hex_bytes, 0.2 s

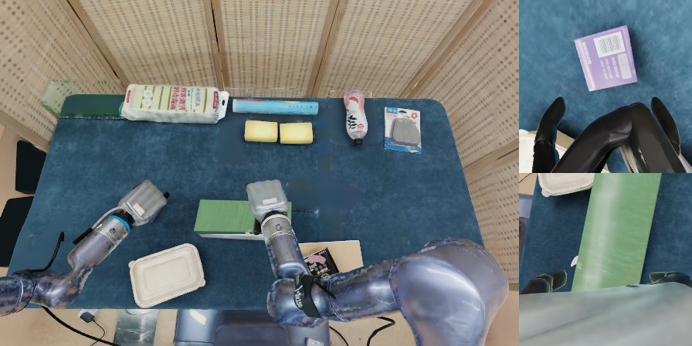R -5 685 161, -37 91 -16, -18 10 98, 88, tips -12 80 135, -18 154 142, -26 78 90, -36 77 70, -51 84 61. L -304 767 195, -14 99 -4, 66 13 74, 89, tips 27 72 133, 40 149 140, 37 73 85, 46 78 65, 62 74 56. Camera 859, 1 93 36, 100 -1 0

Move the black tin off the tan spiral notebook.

7077D273B8466A55960238008008008008008008008008008008008008008008006B97D26DA7DB922A59000800800800800800800800800800800800800800800800
